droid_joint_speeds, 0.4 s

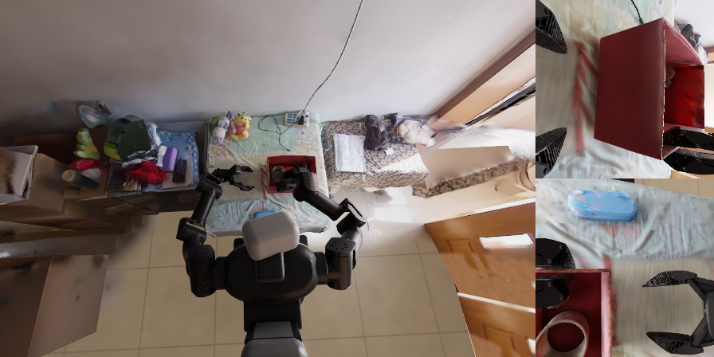R joints -35 -32 49 -114 24 58 82, 406 -59 116, 0 40 -91, 100 0 0, 4. L joints -29 28 -32 -70 1 6 -67, 487 73 55, 6 -80 -60, -100 -7 0, 92. Camera 55 -6 1349, 32 0 -95, -5 -100 -2

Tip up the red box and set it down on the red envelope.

[-0.09, 0.07, 0.17, 0.07, 0.10, 0.10, 0.01, 1.00, 0.00, 0.00, 0.00, 0.00, 0.00, 0.00, 0.00, 0.00]
